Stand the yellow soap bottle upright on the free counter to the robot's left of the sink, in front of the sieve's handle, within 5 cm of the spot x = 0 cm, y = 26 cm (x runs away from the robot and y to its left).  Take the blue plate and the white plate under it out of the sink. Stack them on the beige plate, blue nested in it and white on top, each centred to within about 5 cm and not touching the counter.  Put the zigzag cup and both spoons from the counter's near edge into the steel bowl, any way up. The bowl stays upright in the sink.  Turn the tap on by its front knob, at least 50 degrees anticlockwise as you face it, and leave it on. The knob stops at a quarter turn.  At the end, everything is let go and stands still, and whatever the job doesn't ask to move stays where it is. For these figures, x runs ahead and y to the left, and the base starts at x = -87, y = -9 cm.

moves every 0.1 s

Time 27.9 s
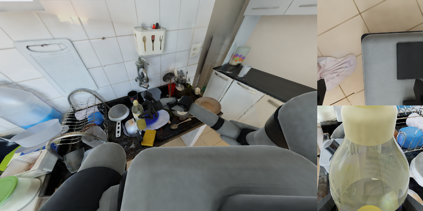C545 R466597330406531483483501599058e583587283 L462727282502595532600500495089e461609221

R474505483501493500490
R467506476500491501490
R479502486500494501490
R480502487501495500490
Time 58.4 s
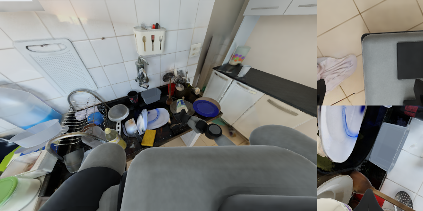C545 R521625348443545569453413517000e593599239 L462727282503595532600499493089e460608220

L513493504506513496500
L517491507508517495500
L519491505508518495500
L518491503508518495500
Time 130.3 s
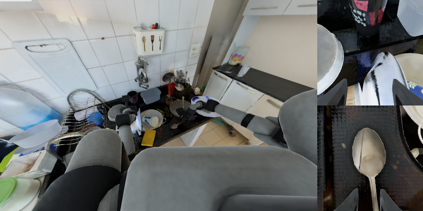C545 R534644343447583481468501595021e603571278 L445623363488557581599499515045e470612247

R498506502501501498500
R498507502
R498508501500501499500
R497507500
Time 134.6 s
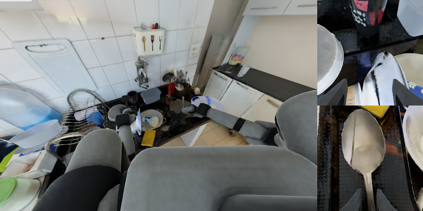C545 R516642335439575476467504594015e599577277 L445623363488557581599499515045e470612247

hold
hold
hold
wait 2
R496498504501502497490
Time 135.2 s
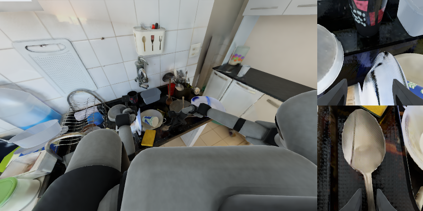C545 R517643335439576477469504595015e599576278 L445623363488557581599499515045e470612247

R493497508502504494490
R486493515504505490490
R480490520505506487490
R477488523506507487490
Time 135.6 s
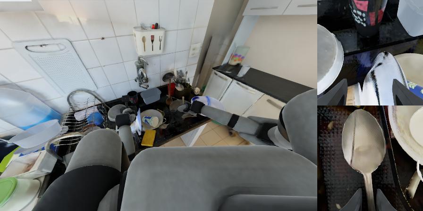C545 R514643339450585483478506597015e596575282 L445623363488557581599499515045e470612247

R477488523506508487490
R479491523505508488490
R479493523504509489490
R481496524504511492490
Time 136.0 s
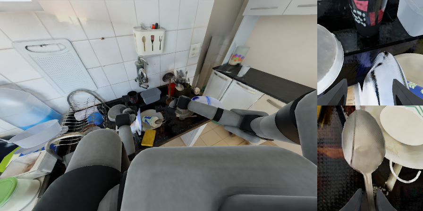C545 R506641349466594495494503600014e584575292 L445623363488557581599499515045e470612247

R479496523504511494490
R479500522503512497490
R478501522503513499490
R479503523502515502490
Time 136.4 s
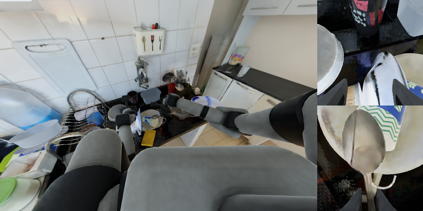C545 R500641358472596504510499600014e573576297 L445623363488557581599499515045e470612247

R480504524502517505490
R480509521501517506490
R480510519501517506490
R479509520501516506490
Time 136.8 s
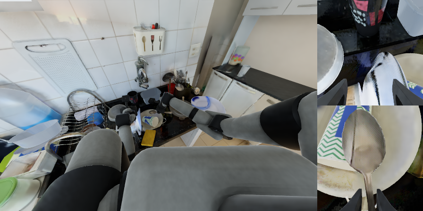C545 R493644370468593516537496593014e559582296 L445623363488557581599499515045e470612247

R479508520501516506490
R480512518501514505490
R480516515500512505490
R482520510500509504490
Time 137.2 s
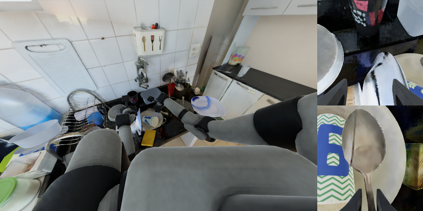C545 R488650378467591524556498583014e545584296 L445623363488557581599499515045e470612247

R485520507500506503490
R487515504500503503490
R491512502
R493511502
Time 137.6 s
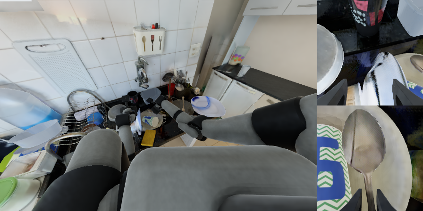C545 R484656380466590526559499581014e539583297 L445623363488557581599499515045e470612247

R495511501500501501490
R496508501e491498499
R495505501
R493506499
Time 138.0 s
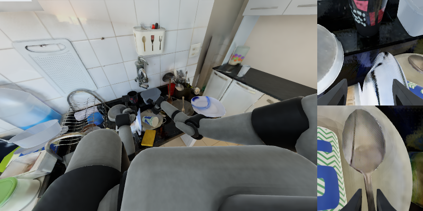C545 R484659381467590527560498580014e535581298 L445623363488557581599499515045e470612247

R495509497
R497508500
R496503501
R496498501
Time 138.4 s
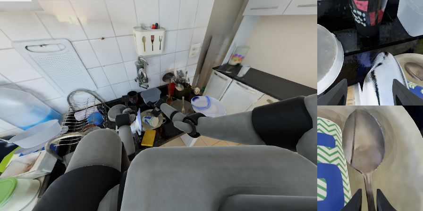C545 R484665379467591525560500580014e533580298 L445623363488557581599499515045e470612247

R496495503
R497496503
R497496503
R498496503
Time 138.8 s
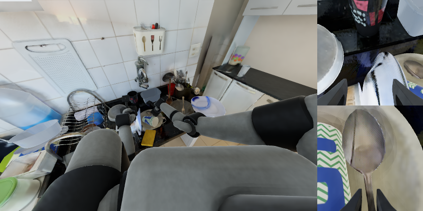C545 R483663380466590526560500580014e533579298 L445623363488557581599499515045e470612247

hold
hold
hold
R500500499500501500514
R500500499500501500512
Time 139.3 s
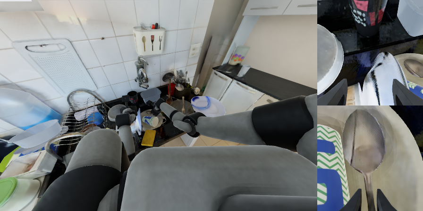C545 R483662380466590527560499580019e533579299 L445623363488557581599499515045e470612247

R500499501500500500510
hold
R500502497
hold
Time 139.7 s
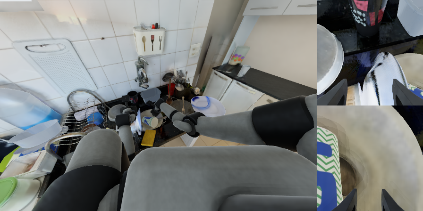C545 R483663380466590526560499580024e534580298 L445623363488557581599499515045e470612247

R503489498
R506480497
R513470493500499499535
R523468486500498497535
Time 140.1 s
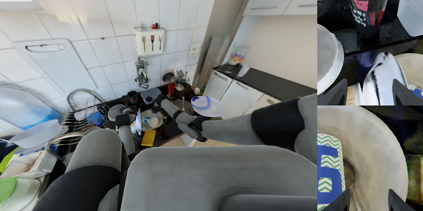C545 R483652381466590529559497580038e539584296 L445623363488557581599499515045e470612247

R530469484501494492522
R536470487503491488500
R541471489504490486500
R541467494507490485500
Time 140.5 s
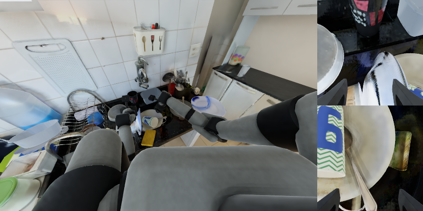C545 R495640374475593528549487586059e556585295 L445623363488557581599499515045e470612247

R539476491508490486500
R538484490509490488500
R528493493505494492500
R527500492507495492500
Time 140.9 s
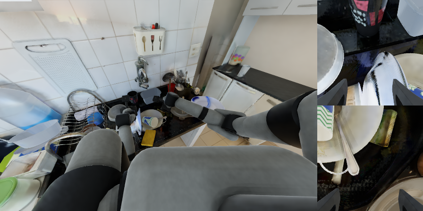C545 R509632369486592537533470589059e573579294 L445623363488557581599499515045e470612247

R529499489512492492500
R533504485514490492500
R539510486514491491500
R537515481514491491500
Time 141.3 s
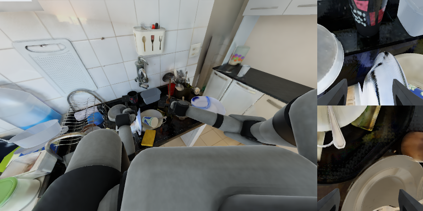C545 R519631366489585552519450585059e586578288 L445623363488557581599499515045e470612247

R534512481514490492500e534501467
R531510484513491493500
R527511485510493494500
R521509487508495495500
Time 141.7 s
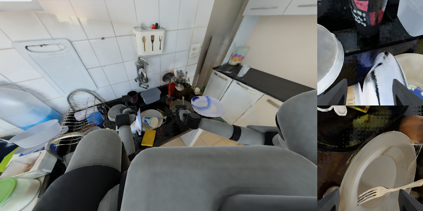C545 R532634360489573568502432574059e598578276 L445623363488557581599499515045e470612247

R512505492504497497500
R509504493504497497500
R508502494505496498500
R508505492504496498500
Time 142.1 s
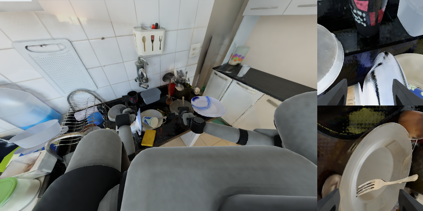C545 R536635358489568572496427568059e602576272 L445623363488557581599499515045e470612247

R510505493503498498500
R507502495503498498500
R506502495503497498500
R505502494503497498500
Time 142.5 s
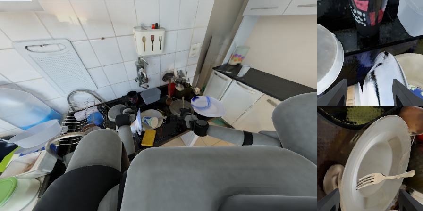C545 R538636357488565575493424565059e604575270 L445623363488557581599499515045e470612247

R506504493502498498500
R502503495
R500501497
R499500498
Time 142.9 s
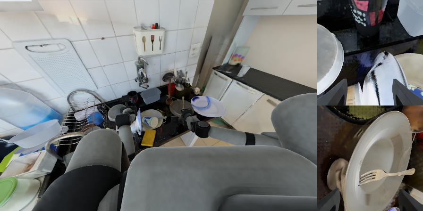C545 R540637356488564576490423563059e605574269 L445623363488557581599499515045e470612247

R499501498
R499501498
R499501498
R500501498
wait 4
R500501501502504501500
R501503501503508501500
